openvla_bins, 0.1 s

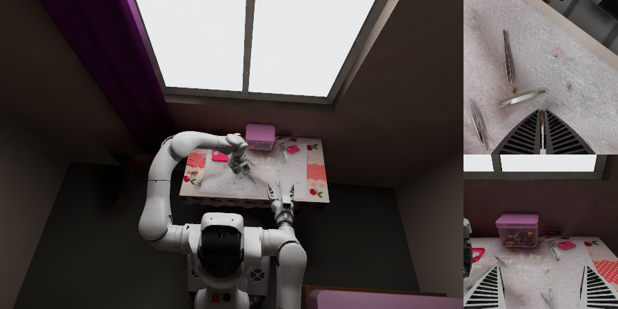R 252 161 1288, 6 -64 77, 100 5 -4, 119. L 34 102 1469, 1 45 89, -85 47 -23, 4. Camera 1389, -1 -46 -89

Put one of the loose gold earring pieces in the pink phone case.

128 128 128 128 128 128 252 128 128 128 128 128 128 0
